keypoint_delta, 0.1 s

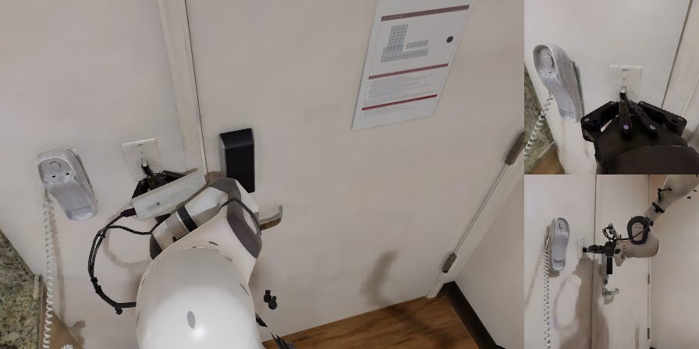R -242 658 627, -55 1 83, 83 1 55, 0. Camera 950, 0 73 68, 100 0 0

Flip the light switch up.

R504488498494498496501497501
